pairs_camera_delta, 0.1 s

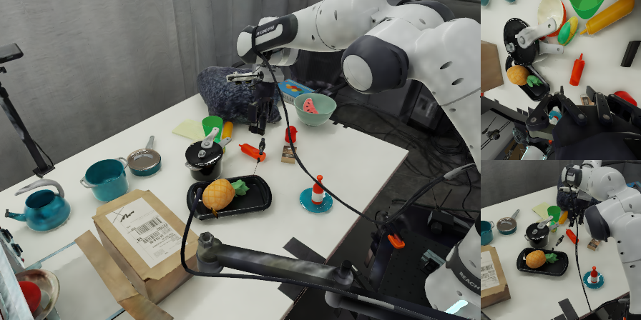R 61 -105 1113, -10 92 38, 50 -28 82, 59. Camera 747, 0 -77 -64

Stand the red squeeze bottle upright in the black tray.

position x=-10 y=+8 z=+23 rotation rx=-0.1 ry=+4.3 rz=-1.1 grip=-1
